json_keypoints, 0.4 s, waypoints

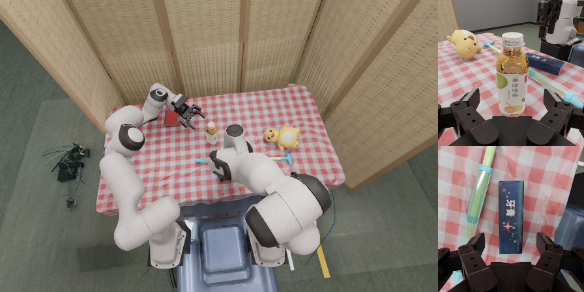R 323 -87 137, 0 0 -100, -95 -33 0, 68. L 593 91 131, -53 -78 -34, -83 56 0, 85. Camera -167 -38 1245, 48 1 -88, -1 -100 -2
{"right": {"points": [323.3, -87.8, 257.4, 364.4, -73.0, 137.3, 281.3, -101.6, 137.5]}, "left": {"points": [656.3, 184.3, 171.0, 549.4, 120.4, 130.6, 636.1, 61.4, 130.9]}}

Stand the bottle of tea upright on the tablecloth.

{"right": {"points": [323.5, -87.8, 257.6, 364.3, -72.9, 137.4, 281.5, -101.3, 137.7]}, "left": {"points": [659.6, 184.4, 171.5, 551.9, 122.1, 130.9, 637.7, 61.9, 130.8]}}
